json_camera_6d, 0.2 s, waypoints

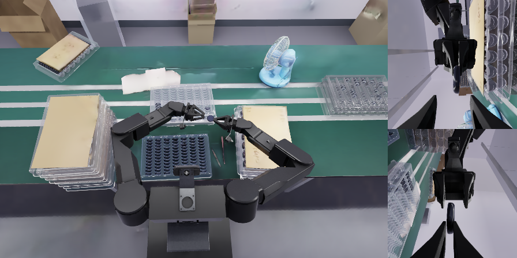R 116 -48 1232, -96 -24 12, -1 -39 -92, 8. L 46 -73 1236, 97 24 -10, 1 38 92, 37. Camera 1360, 1 -46 -89
{"right": {"position": [0.116, -0.048, 1.232], "rotation": [-0.266, 0.891, -0.368, -0.014, -0.385, -0.923], "gripper": 0.008}, "left": {"position": [0.046, -0.073, 1.236], "rotation": [-0.257, 0.893, -0.368, 0.007, 0.383, 0.924], "gripper": 0.037}}

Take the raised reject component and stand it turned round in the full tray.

{"right": {"position": [0.116, -0.048, 1.232], "rotation": [-0.267, 0.890, -0.369, -0.013, -0.386, -0.922], "gripper": 0.004}, "left": {"position": [0.060, -0.067, 1.233], "rotation": [-0.277, 0.892, -0.356, 0.005, 0.372, 0.928], "gripper": 0.038}}
